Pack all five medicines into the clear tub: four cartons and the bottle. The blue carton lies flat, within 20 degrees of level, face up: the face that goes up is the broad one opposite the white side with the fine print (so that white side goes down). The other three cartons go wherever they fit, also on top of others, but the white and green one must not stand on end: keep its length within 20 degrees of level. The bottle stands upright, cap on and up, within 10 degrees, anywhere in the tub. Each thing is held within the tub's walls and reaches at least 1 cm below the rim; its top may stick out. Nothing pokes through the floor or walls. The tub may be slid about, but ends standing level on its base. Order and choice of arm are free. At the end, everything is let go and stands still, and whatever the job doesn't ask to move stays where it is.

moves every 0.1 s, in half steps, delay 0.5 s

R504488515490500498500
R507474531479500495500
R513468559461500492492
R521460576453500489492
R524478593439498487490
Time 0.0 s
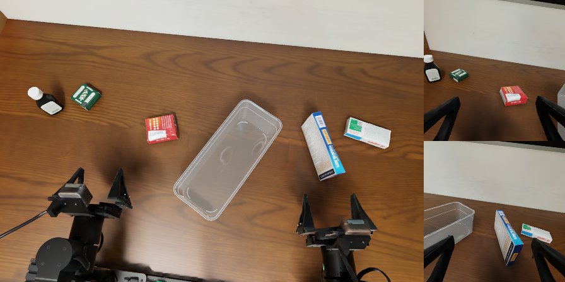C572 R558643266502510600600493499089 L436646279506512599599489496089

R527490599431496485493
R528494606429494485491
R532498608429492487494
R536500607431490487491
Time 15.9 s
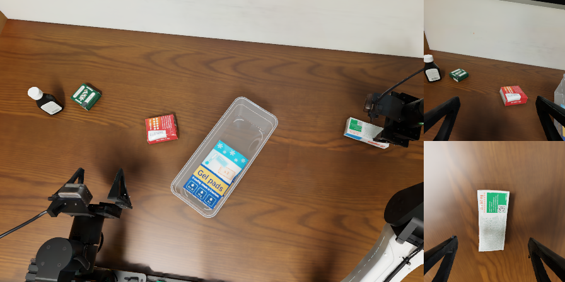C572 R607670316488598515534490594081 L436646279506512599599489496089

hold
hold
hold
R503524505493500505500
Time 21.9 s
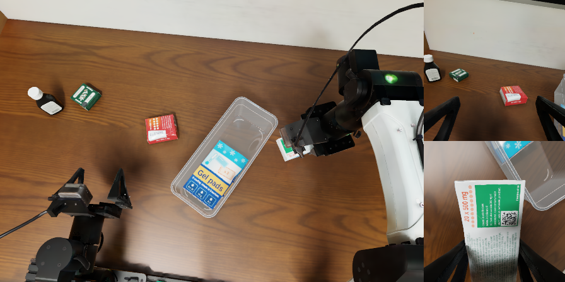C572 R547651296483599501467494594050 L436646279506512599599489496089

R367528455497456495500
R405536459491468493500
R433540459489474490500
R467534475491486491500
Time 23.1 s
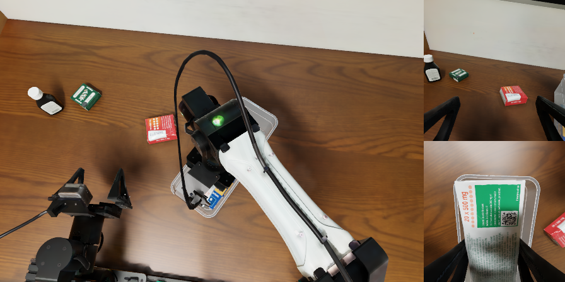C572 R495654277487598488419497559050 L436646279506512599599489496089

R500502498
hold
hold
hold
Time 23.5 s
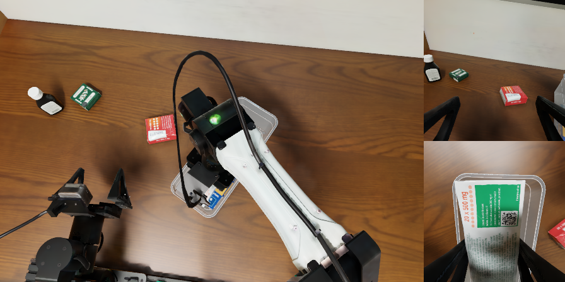C572 R495657276489598486419500559050 L436646279506512599599489496089

hold
hold
R503524496496500497500
R507546493494500497500
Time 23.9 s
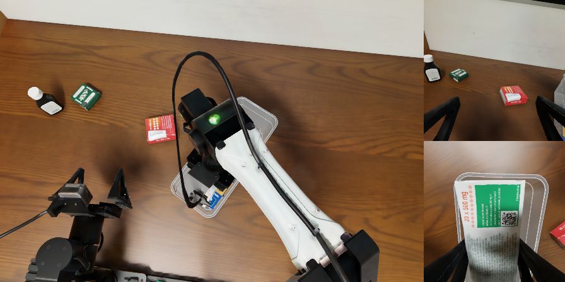C572 R495657276491599486419501559050 L436646279506512599599489496089

R507578495495502495500
R509600497495502495500
R506598499494502497500
R508586499496502497500
R506562501
R506544501500502500500
R506528499
R509518495
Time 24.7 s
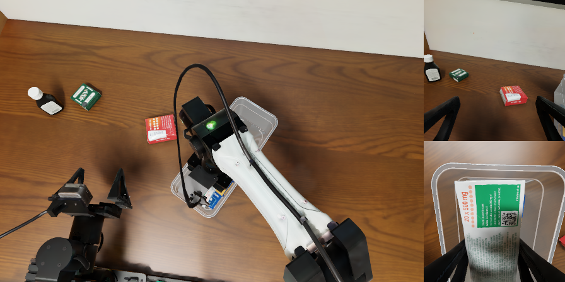C572 R495668277491598485419501559050 L436646279506512599599489496089

R509514495
R509512495
R509508497
R506506499
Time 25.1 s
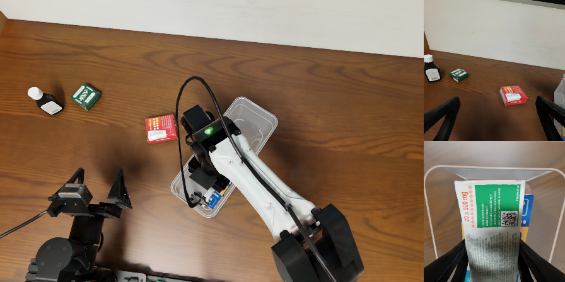C572 R494677278491599486419501559050 L436646279506512599599489496089

R504502501
hold
hold
hold
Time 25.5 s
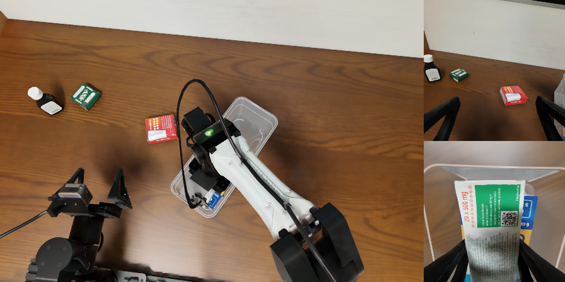C572 R495679277491599485419501559050 L436646279506512599599489496089

R500498502500502500514
R500498502500502500512
R500498502500502500507
hold
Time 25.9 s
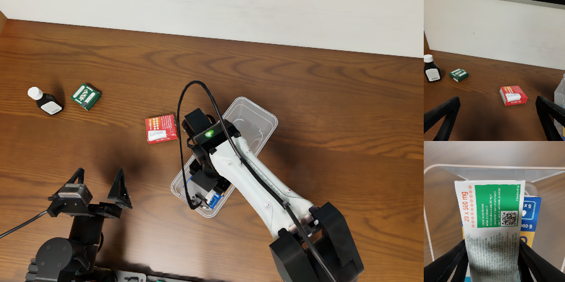C572 R495679277491598485419502559050 L436646279506512599599489496089

hold
hold
hold
hold
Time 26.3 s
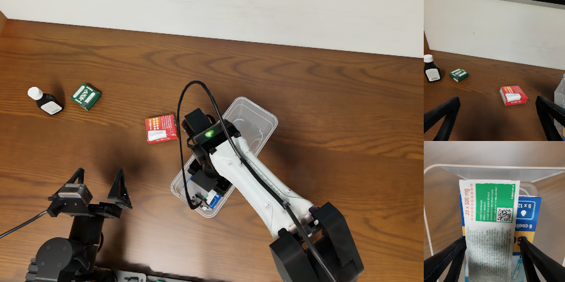C572 R495679277491598485419502559062 L436646279506512599599489496089

R491452519509500507500
R482406536518498513500
R486374536517500511500
R496358526511500508500
R509346507513518506500
R515342496517534507500
R547382473517552505500 L492504523487496494500
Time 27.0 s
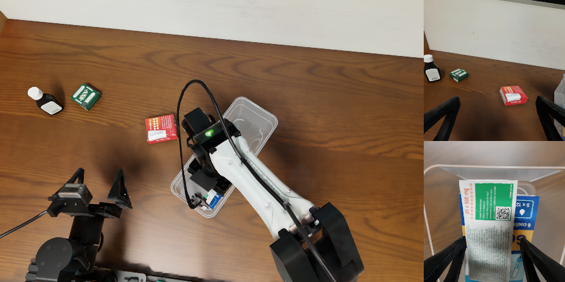C572 R494677278491599486419501559062 L436646279506512599599489496089

R575420459518564503500 L485506546474492488500
R619454449518582503508 L460512589457480479500
R640472455522596503508 L443498619456470471500
R654472461527604506509 L429500645455458467500
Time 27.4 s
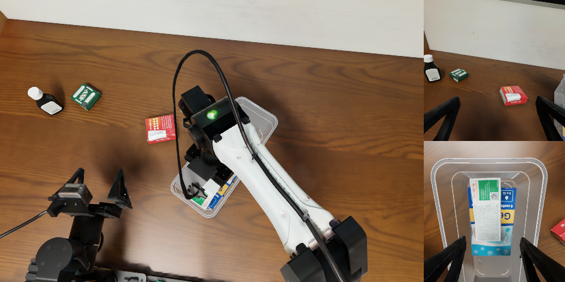C572 R495659280490599487422500563062 L436646279506512599599489496089

R655470463529608508505 L423504656455452465500
R655472463529608508507 L417510661457444465500
R653476463529606508505 L408510664458436469500
R655478463529604508507 L406522662456432473500
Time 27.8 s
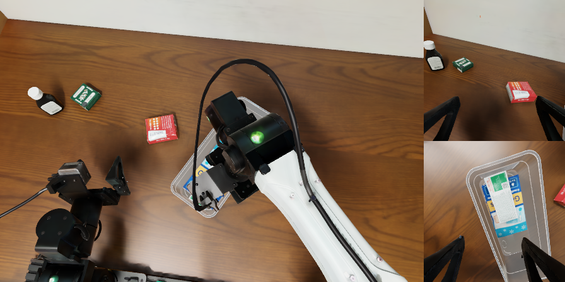C572 R508648274485599500448492585067 L431650288498532595599485507089

R657478463531604509505 L405528659455428475500
R651480464531598507507 L410530636458432481500
R641482467529590507505 L417532617464436486500
R613488473522570503500 L436534563465448493500
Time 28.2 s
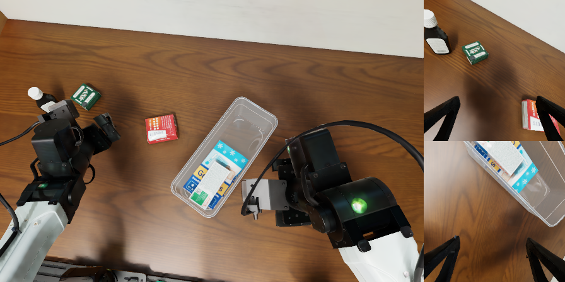C572 R534643268488596524502476597077 L421657314486565575590477536089

R588492477516554502500 L452538525466458497500
R547496487510530502500 L469524505480472501500
R519498493506514501500 L476508511497484504500
R503498496504504501500 L481496507503490505500
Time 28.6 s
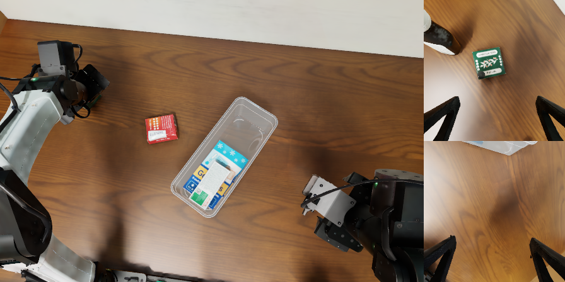C572 R561640263504590543555462574086 L409665337476589539570488570089

R501498496 L483494505504492503500
R501498496 L483494505504494503500
R501498496 L483494505502494502500
L486498502
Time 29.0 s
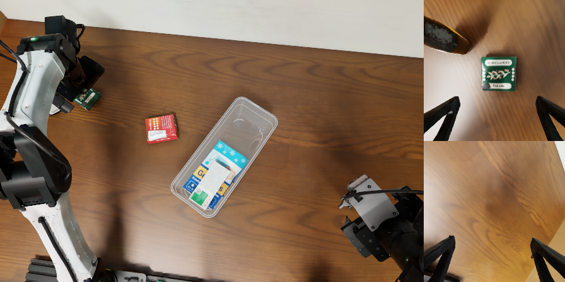C572 R575638260516587547574458553087 L404672341474595516557502582089

L492502501
L499510496
L500508498
L500504498
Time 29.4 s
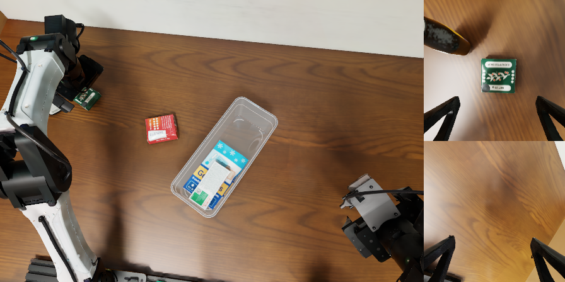C572 R575638260516587547575458552087 L403671342474595516555501584089

hold
hold
hold
L500526500498502500500
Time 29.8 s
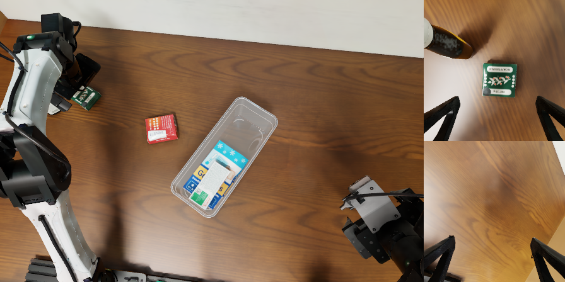C572 R575638260517586548575457551087 L401671342472595516553501585089

L500552502496504499500
L499576506496504499500
L500594502492506499500
L498584498492506499500
L499566496494504499500
L497544495
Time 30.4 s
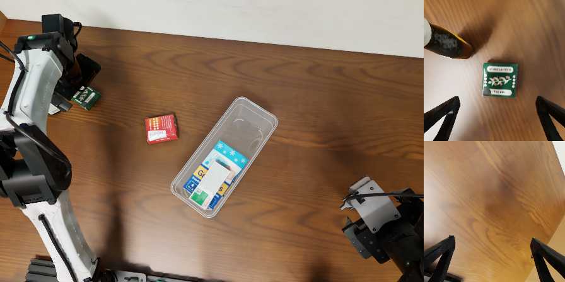C572 R575638260517586548575457551087 L401671343472595517553501585089

L497536495
L499530494
L499528492
L501522492498504500494
